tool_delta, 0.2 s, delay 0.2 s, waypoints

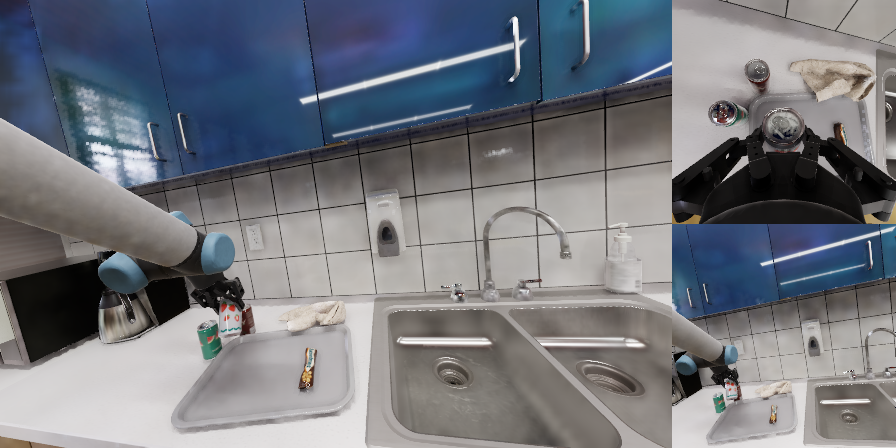R -347 261 586, 17 93 32, 99 -14 -10, 54. Camera 429, -2 11 99, 99 14 0

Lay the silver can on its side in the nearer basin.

R554670567488466503460
